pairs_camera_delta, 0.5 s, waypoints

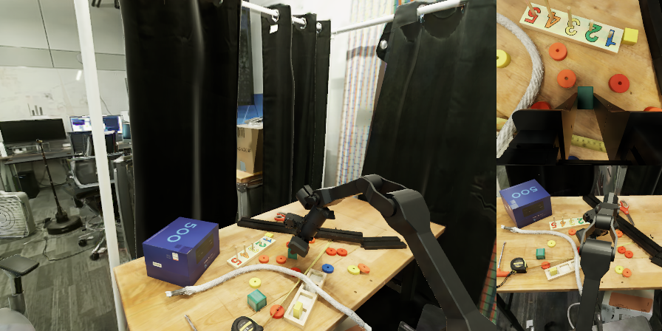R 161 296 855, -40 82 42, 42 -24 87, 20. Camera 541, -3 -97 -25

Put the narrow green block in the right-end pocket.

position x=+24 y=-34 z=-70 rotation rx=-0.3 ry=+3.4 rz=+0.9 grip=-7
